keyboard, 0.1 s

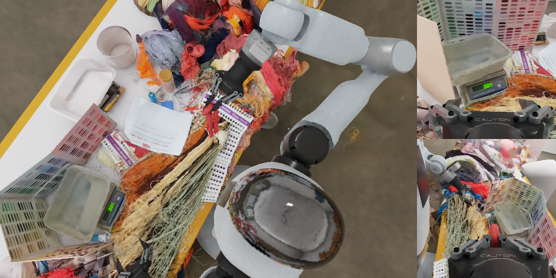R -7 728 245, -60 59 -53, -77 -25 59, 12. L -288 1062 -154, -55 58 60, 73 -2 68, 101. Camera 1265, 0 97 23, 100 0 0

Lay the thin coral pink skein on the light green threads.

R> a8 f12 s19 q1 x12
